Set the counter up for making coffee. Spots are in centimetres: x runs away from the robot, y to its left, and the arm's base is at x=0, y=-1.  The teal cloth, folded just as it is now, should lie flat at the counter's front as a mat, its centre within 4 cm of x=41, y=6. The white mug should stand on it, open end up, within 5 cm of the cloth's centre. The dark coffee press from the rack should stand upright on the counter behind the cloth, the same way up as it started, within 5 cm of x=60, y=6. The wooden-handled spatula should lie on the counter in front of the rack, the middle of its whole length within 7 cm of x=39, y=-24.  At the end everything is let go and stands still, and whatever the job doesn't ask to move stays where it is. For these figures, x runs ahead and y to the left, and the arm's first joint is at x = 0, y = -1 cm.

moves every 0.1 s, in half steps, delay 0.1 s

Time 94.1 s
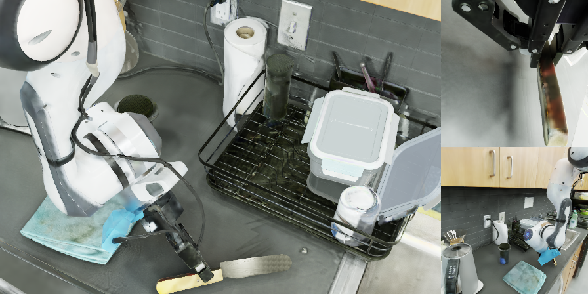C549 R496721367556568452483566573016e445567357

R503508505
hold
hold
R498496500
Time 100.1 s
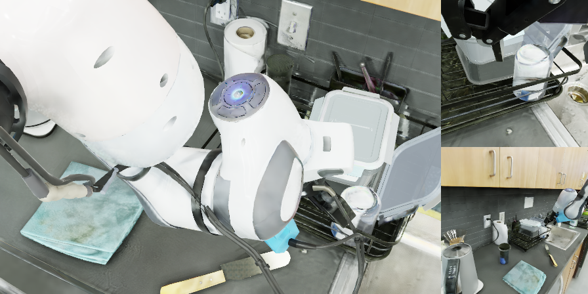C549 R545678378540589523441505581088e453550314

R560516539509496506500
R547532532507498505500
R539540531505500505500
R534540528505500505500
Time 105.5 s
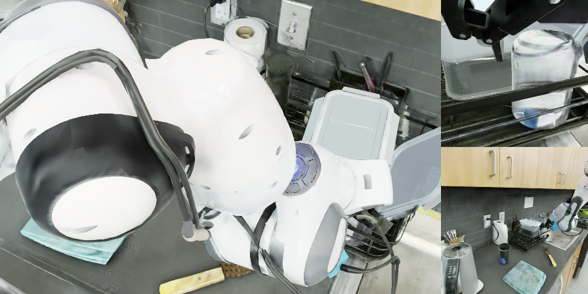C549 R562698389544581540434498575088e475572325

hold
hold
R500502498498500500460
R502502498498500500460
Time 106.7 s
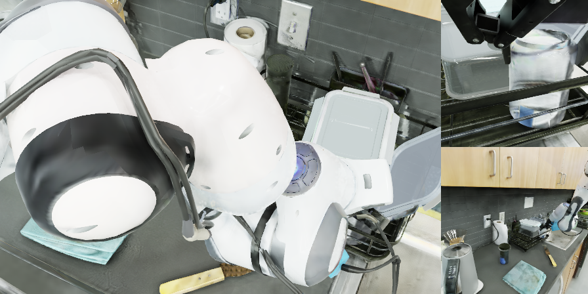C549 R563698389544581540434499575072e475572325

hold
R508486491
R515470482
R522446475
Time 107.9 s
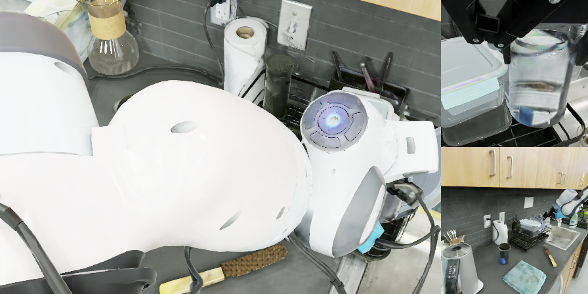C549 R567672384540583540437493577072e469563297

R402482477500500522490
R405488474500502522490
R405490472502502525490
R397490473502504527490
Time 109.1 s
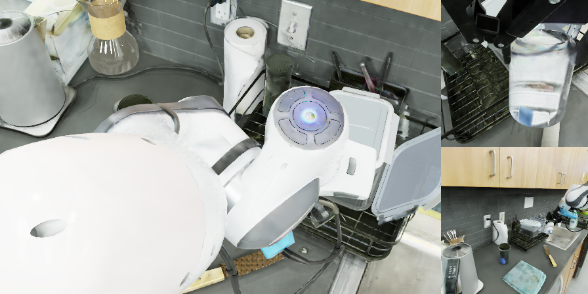C549 R528674378506591541451466580072e457557278

R420498507506504523490
R419500513507504521490
R416504516506506523490
R407508521508508528490
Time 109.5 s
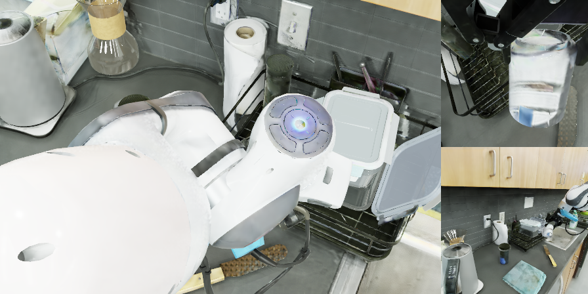C549 R516676380495590543457459580072e456558276

R424504518506508523490
R425504524506508525490
R422506527506508527490
R413510536505508529490
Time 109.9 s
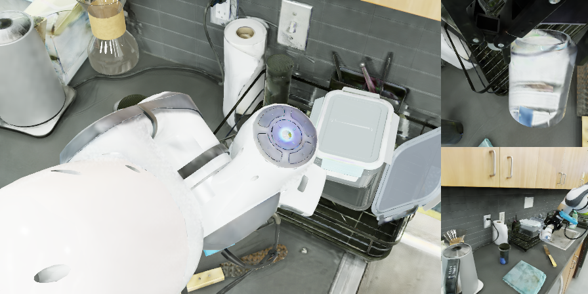C549 R505680382484588545464453581072e457560274

R427506534506508523490
R427510536504508523490
R425514536504508525490
R418518539505510529490
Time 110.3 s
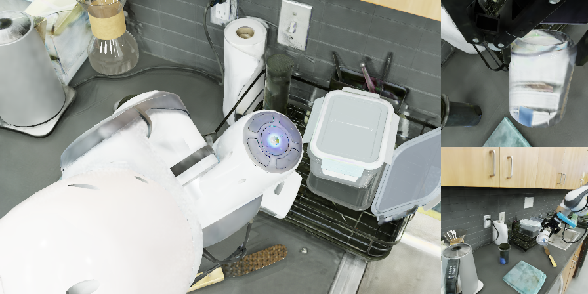C549 R493682387475585547472447580072e460562273

R432514533504508523490
R432514533506510525490e523516508
R429514537506510525490
R420518539506512527490
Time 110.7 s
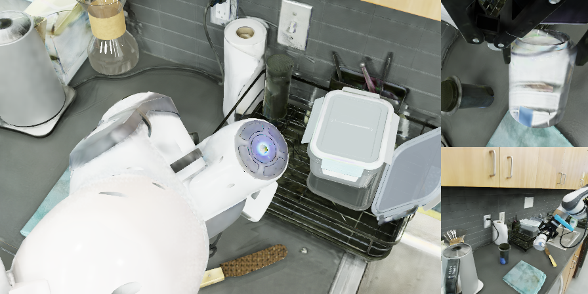C549 R482686391464580548482443580072e464566275

R437514536507510521490
R435514538507510521490
R433514539506512523490
R424516544508514526490
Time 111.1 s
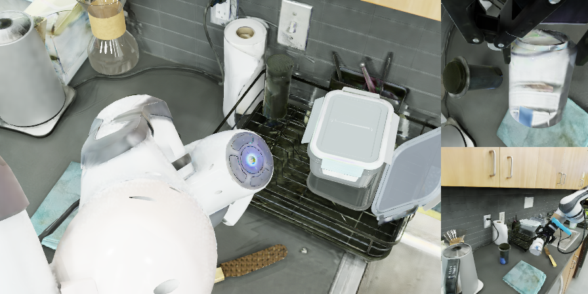C549 R471689396456575550490441580072e469570276

R437512538507512521490
R434514540506512523490
R432514541506512525490
R424518544506514527490
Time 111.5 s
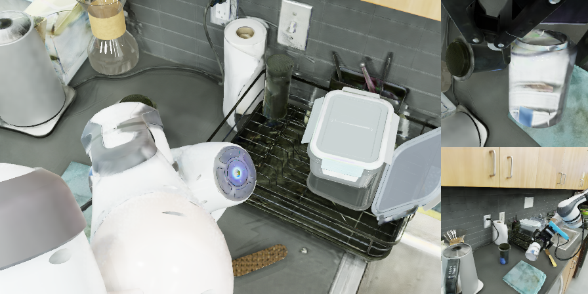C549 R460693400448568552499439579072e475577278

R436514540506512523490
R439522538506514523490
R443532539506514525490
R440538541506514527490
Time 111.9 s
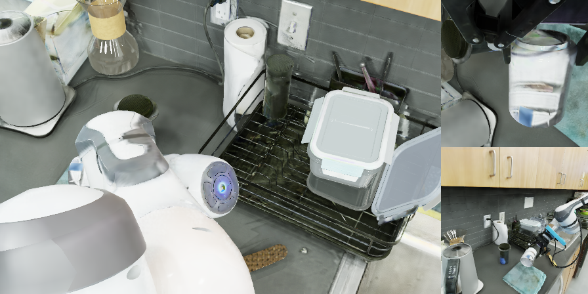C549 R450698404442561554508438578072e481586281

R453532539506512523490
R474534536505512517490
R495534530506510511490e522560514
R506534523505508509490
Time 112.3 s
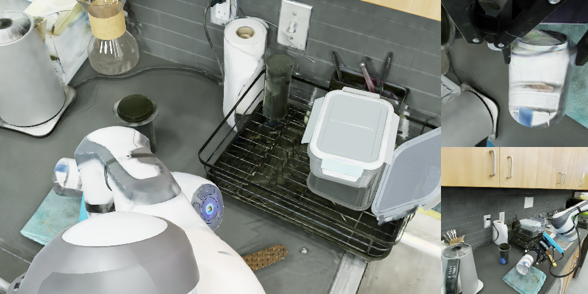C549 R442706407437554556518440578072e486596283

R509528520505508505490
R509522518506506503490
R508516515506506503490
R508512515506504503490
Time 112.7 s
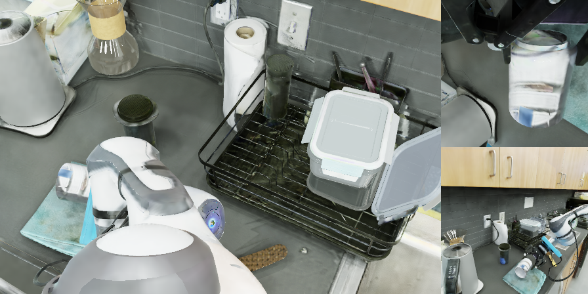C549 R442711408436552557521440577072e488602285

R508508513506504501490
R508508513506504501490
R508510512
R508510512
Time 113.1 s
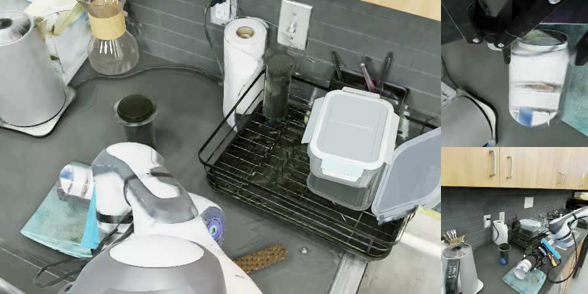C549 R442713409436550558522440577072e489605285

R509506510
R509504510
R509502508
R509500508
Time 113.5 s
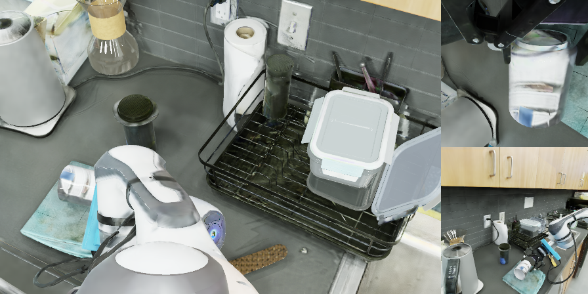C549 R442714409436549559523439576072e489607285

R509500508
R509500508
R509500506
R507500505
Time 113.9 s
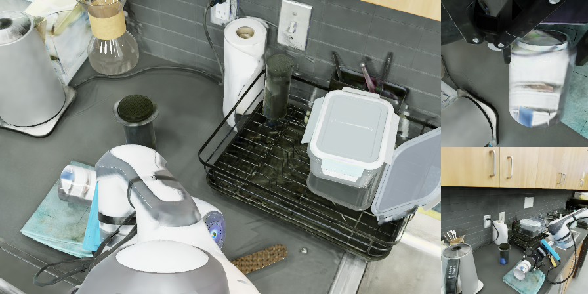C549 R442714409436549559523439576072e489607285

R507498505
R508498503
R508498503
R506498501
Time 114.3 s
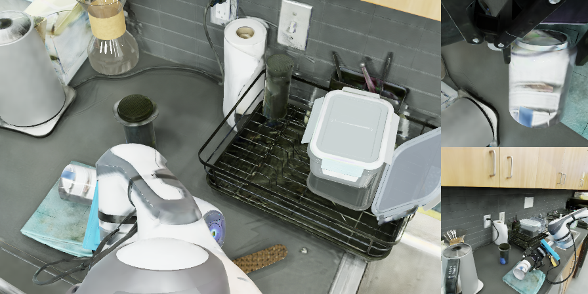C549 R442714410437549560523438575072e489607285

R504498499
hold
hold
hold
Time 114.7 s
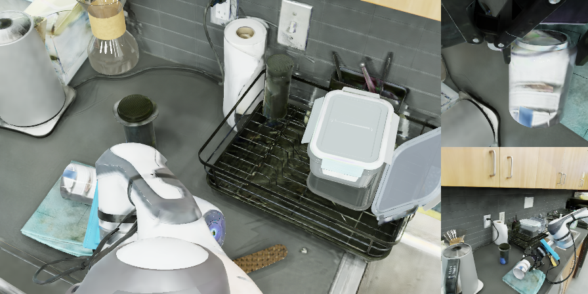C549 R443714410437550560523438575072e489607285

R500498498500500502518
R500498498500500502518
R500498498500500502518
R496498497500500502512
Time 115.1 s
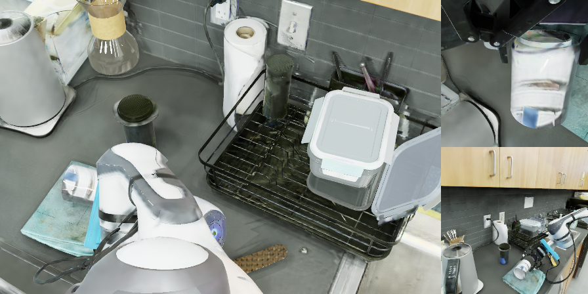C549 R444715410438550560523438575086e489607285

R488496496
R488496496
R488496496
R488496496
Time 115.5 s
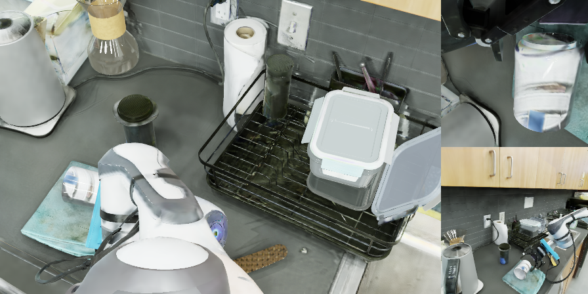C549 R444714410438550560523438575089e489607285

R490496496
R494498497
hold
hold
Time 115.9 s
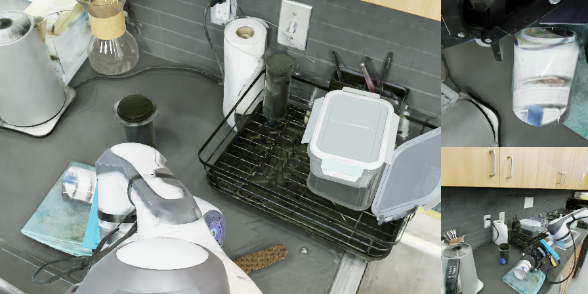C549 R443714410437550560523438575089e489607286

R500500498493502495500
R498500498488506488500
R496500497480510476500
R494502497471512465500
R493502495463512457500
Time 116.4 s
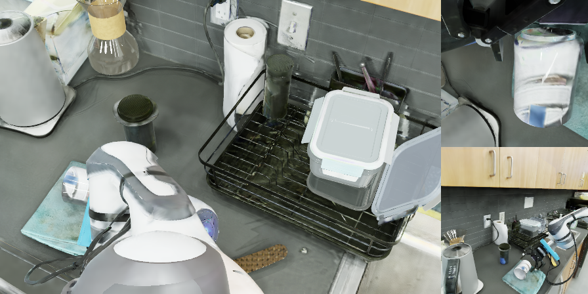C549 R442714411444555561525441577089e489602291

R493502493459512453500
R500500490458510450500
R504496488458510448500
R510494489460512449500
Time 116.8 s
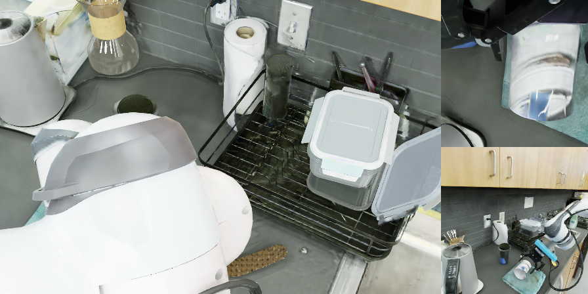C549 R439716411459574553521451585089e484587311

R516492489460514447500
R518492491462514447500
R521488495464514447500
R522482504468514448500
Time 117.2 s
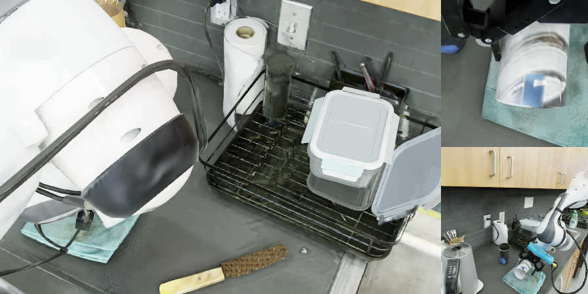C549 R438718408480590538518466592090e466571336

R519480507468514448500
R516480513472516451500
R511480518471516453500e162460591
R502490514474514461500e177484565
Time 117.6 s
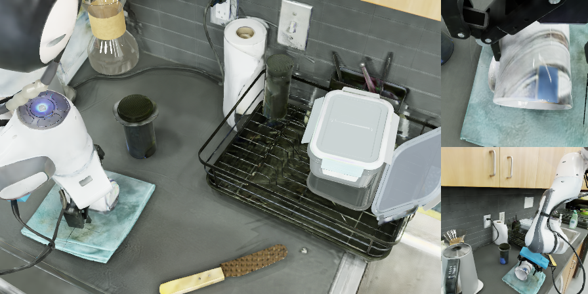C549 R439718406503597523518477596090e438561354

R501488520477512466500e183502538
R499482528485510471500e213510517
R495482532483510469500e200530500
R493474541487510469500e215538482
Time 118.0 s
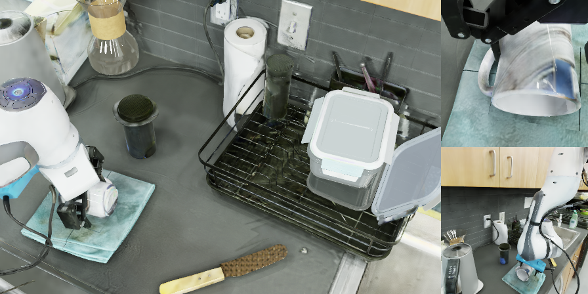C549 R440720403513598512520486597090e411560360

R490474545482512461500e189570466
R492478547476514451500e176606449
R496478548481510456500e228600452
R504478549485504459500e284590456
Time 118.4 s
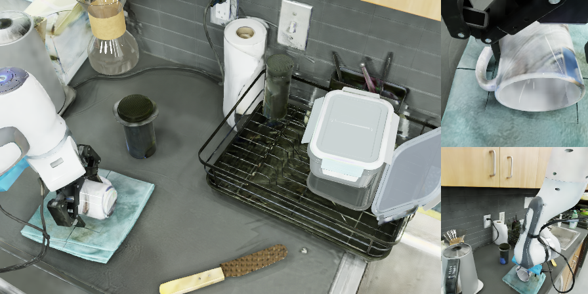C549 R437719403520598502526493596090e386564358

R512476549492500466500e346574464
R515482541498498475500
R519492530498496486500
R521496522497496491500
